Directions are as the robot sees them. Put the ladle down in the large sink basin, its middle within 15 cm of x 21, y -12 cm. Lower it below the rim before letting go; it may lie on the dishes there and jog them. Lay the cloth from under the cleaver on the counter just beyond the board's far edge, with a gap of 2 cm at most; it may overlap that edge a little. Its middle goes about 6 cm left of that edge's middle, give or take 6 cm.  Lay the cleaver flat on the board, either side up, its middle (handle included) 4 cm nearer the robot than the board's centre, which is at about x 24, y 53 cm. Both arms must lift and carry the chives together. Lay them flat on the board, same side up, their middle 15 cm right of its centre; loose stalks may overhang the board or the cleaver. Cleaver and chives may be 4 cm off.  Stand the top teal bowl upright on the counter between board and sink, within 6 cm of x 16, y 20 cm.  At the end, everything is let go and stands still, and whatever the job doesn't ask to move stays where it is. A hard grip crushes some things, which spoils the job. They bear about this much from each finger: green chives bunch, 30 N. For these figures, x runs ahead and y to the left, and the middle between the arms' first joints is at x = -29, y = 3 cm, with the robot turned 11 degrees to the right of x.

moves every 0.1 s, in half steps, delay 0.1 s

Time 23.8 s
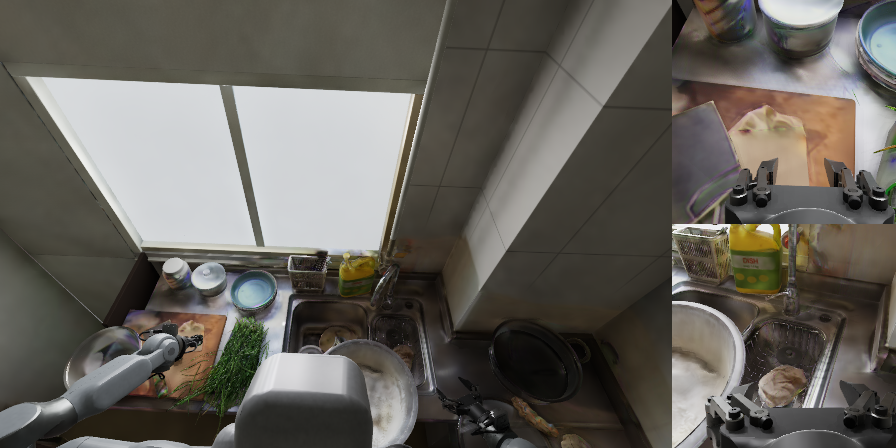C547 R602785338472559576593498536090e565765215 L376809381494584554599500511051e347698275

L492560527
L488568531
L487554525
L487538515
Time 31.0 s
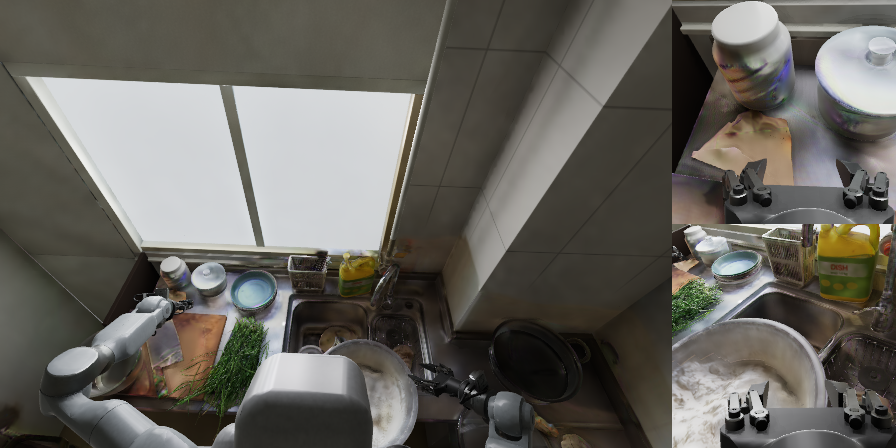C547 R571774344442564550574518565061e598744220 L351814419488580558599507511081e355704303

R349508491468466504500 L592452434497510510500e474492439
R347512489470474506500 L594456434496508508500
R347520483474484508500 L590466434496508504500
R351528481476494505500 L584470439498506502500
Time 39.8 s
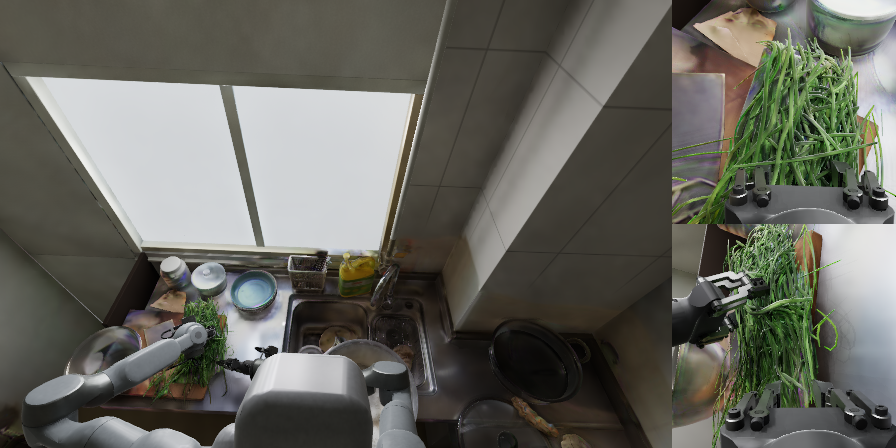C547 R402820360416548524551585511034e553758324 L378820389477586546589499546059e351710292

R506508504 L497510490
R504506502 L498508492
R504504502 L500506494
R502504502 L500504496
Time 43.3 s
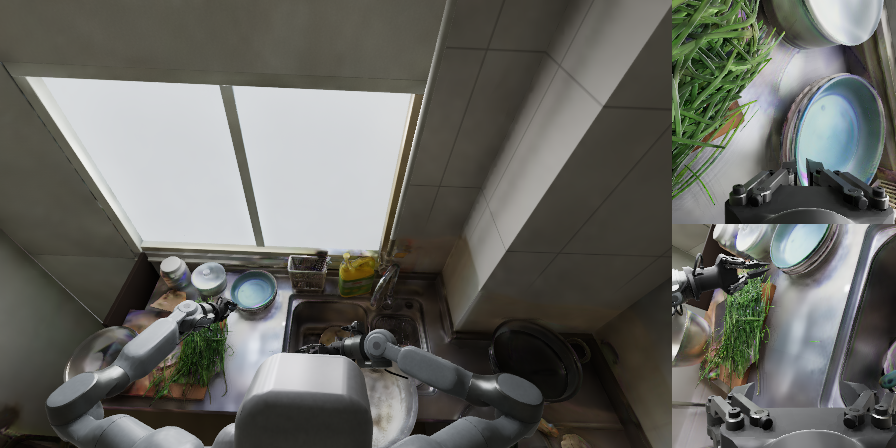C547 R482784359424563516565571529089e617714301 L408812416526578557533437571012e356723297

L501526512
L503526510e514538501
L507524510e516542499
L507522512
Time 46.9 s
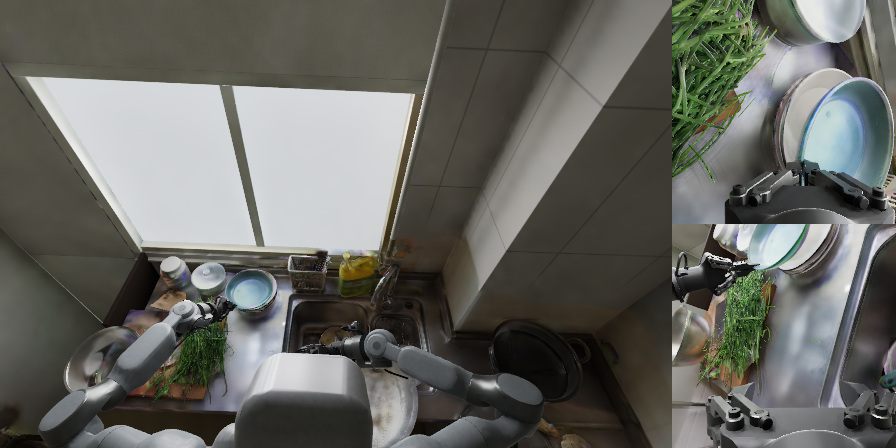C547 R482784359424563516565571529089e617714301 L410804410526578558533437570005e355727286

L539506373
L538508367
L540506367
L540510365500504500497
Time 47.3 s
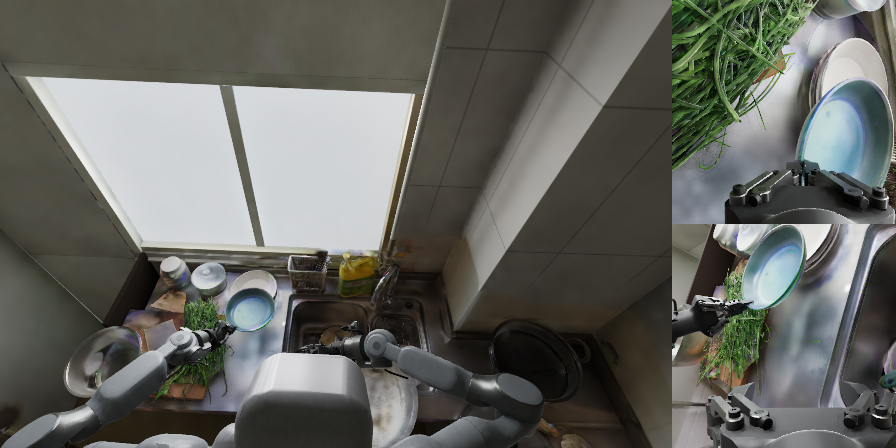C547 R482784359424563516565571529089e617714301 L416804386527576559532435569005e349717272

L538514365e486414469
L533530384
L528542406498502498497
L516556429
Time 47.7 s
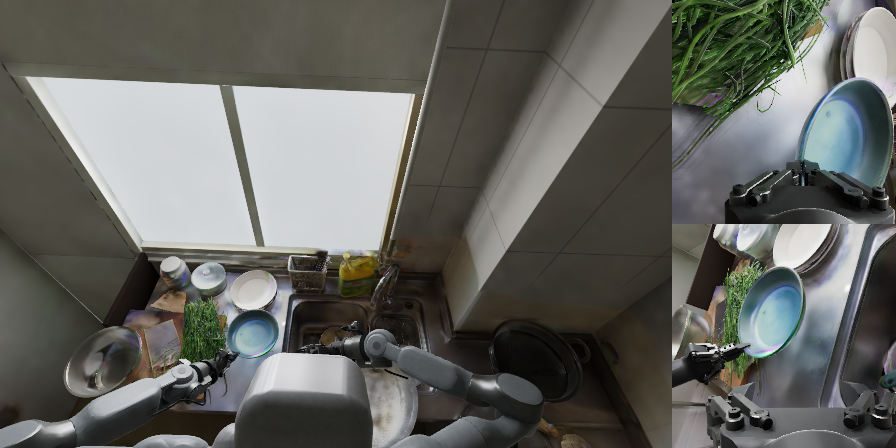C547 R482784359424563516565571529089e617714301 L422807364528575560532434568005e346703267

L509566441
L505560458
L500550470
L497536484
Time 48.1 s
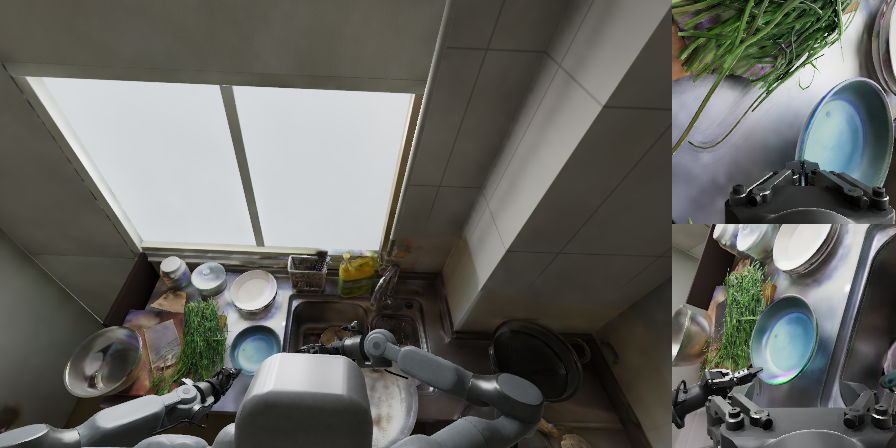C547 R482784359424563516565571529089e617714301 L424818354528575560532434568005e346706266

L497530490e503528486
L498518494500500502517e503520486
L496510494498500500517
L496506494498500500513
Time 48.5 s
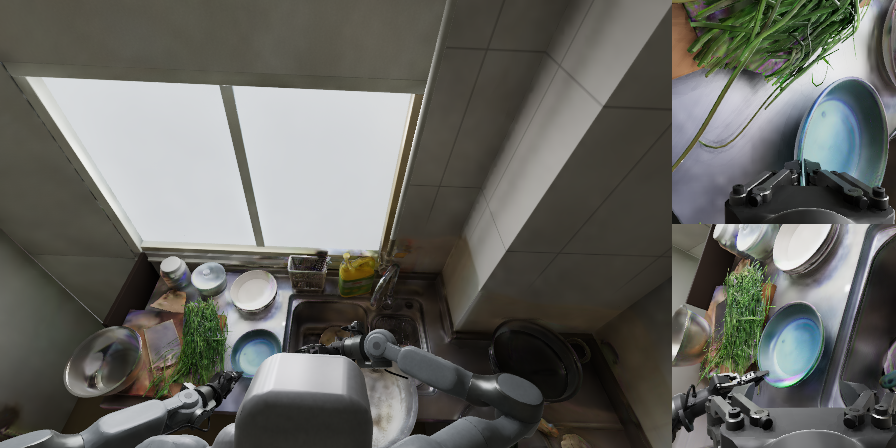C547 R482784359424563516565571529089e617714301 L425821353528575560532434568007e347710265

L494510492
L493510490
L493510490
L496508492
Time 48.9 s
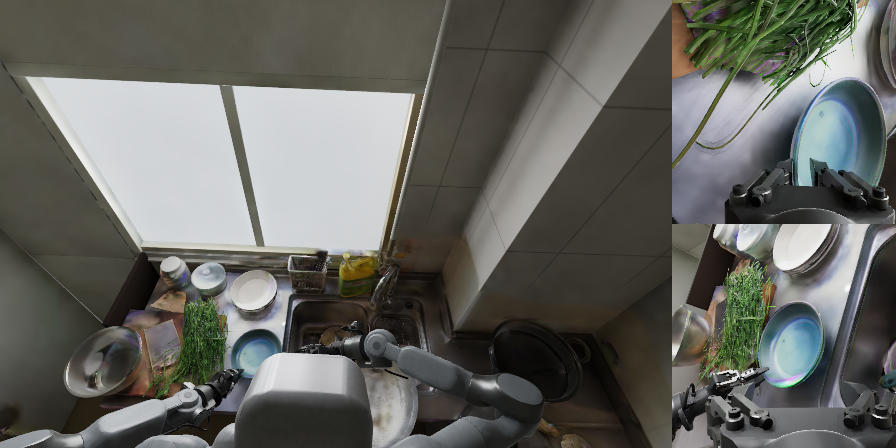C547 R482784359424563516565571529089e617714301 L425821353529575560532433567020e347710265

L498506494
L498504496
hold
hold
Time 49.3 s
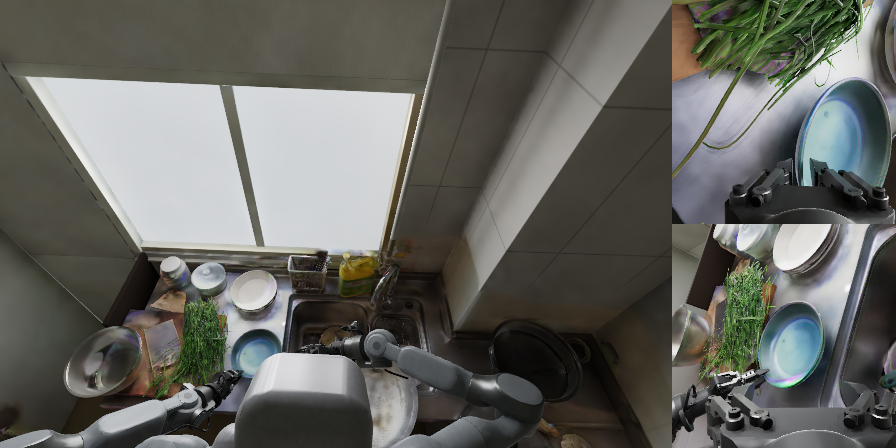C547 R482784359424563516565571529089e617714301 L424822353528575560532434568020e347709265

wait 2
L493482484
L486464471
L486436471496502506540
L487416477495504512540
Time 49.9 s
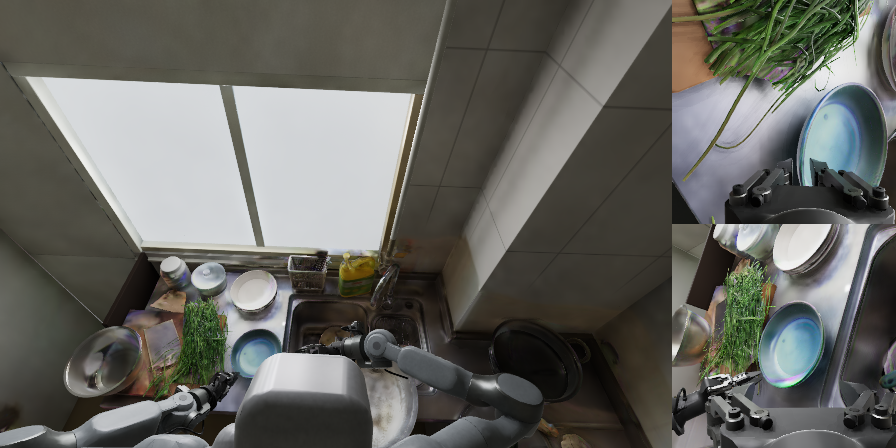C547 R482784359424563516565571529089e617714301 L421817349527576559533435569026e346700266

L490388503493510520540
L489378521490512527539
L498392530495510520527
L503422522497508514514
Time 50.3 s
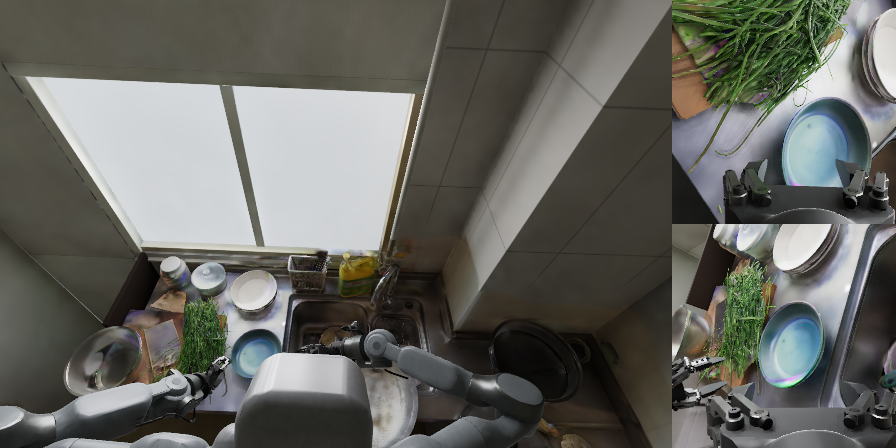C547 R482784359424563516565571529089e617714301 L416797349516584552546447572081e348677268

L503462510498504506500
L504482508e497506486
L504498500e495514488
L506498500
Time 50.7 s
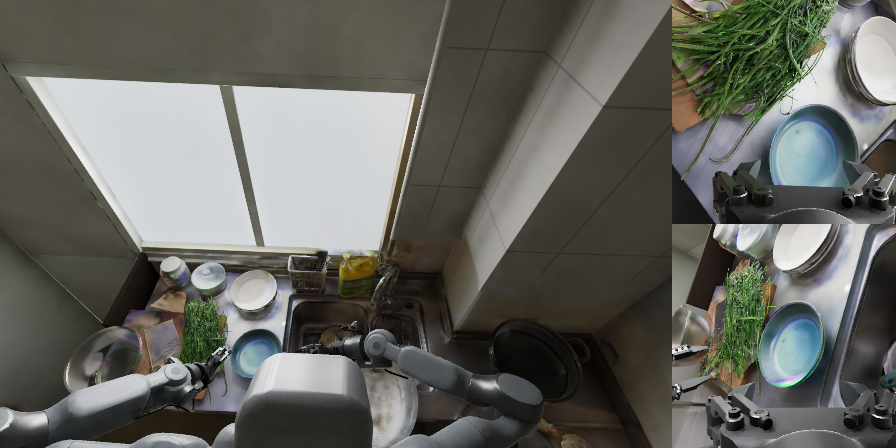C547 R482784359424563516565571529089e617714301 L415790351513585550550450571089e349673267

L506498500
L506498500
hold
hold
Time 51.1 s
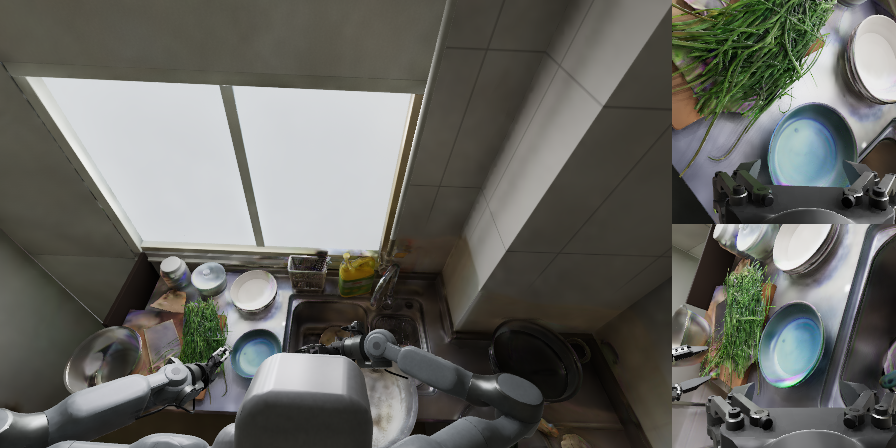C547 R482784359424563516565571529089e617714301 L416790351514585550550450571089e349673266

hold
hold
hold
hold
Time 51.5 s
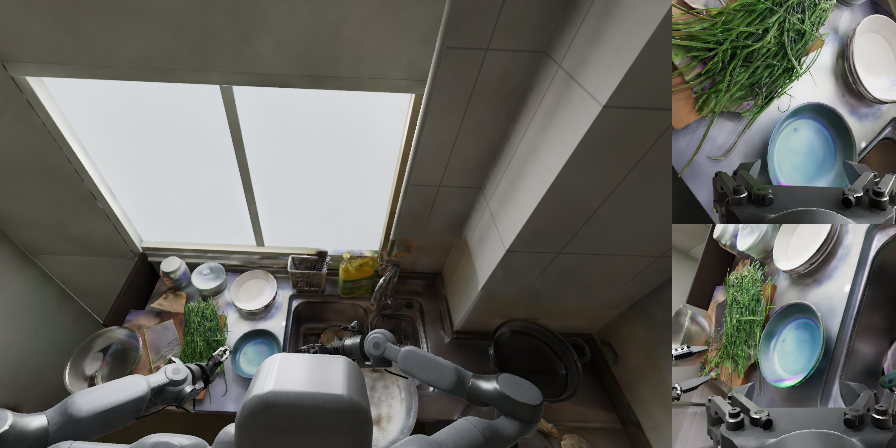C547 R482784359424563516565571529089e617714301 L416790351514585551550450571089e349674266

hold
hold
hold
hold
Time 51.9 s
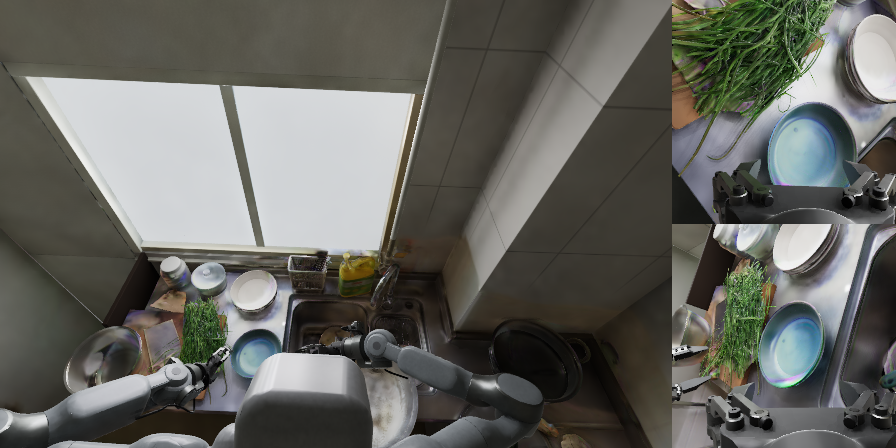C547 R482784359424563516565571529089e617714301 L416790351514585551550450571089e349674266

hold
hold
hold
hold
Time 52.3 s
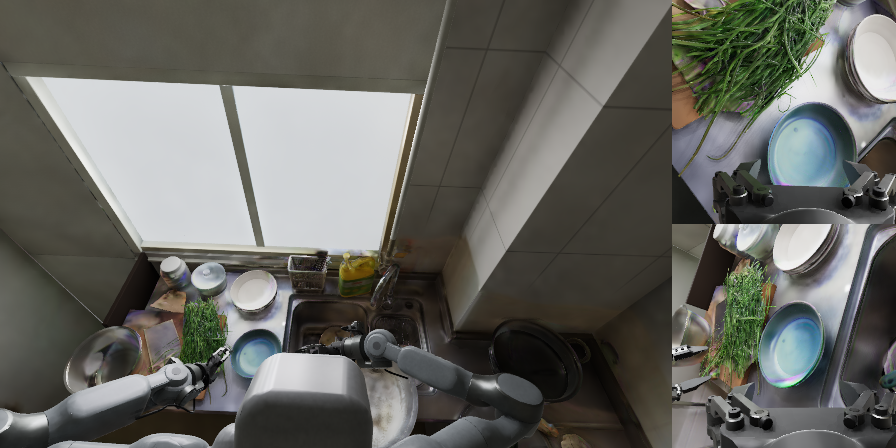C547 R482784359424563516565571529089e617714301 L416790351514585551550450571089e349674266

done
